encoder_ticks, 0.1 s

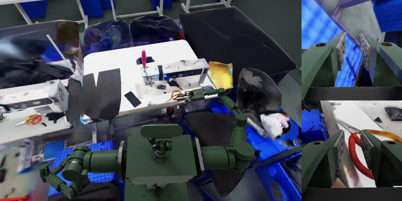R joints 162 -61 -11 32 -11 72 -109, 587 -221 34, 11 90 -42, 99 -13 0, 24. L joints -64 -72 36 -68 -91 78 27, 238 647 -246, 73 -37 -58, 43 -42 80, 20. Camera -188 42 1182, 55 -1 -83, -3 -100 -1
3887,1356,1920,2407,1926,2873,804,24,1325,1230,2459,1277,1017,2933,2356,20

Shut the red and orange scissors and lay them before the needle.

3877,1316,1901,2330,1947,2916,783,20,1325,1230,2459,1277,1017,2933,2356,22
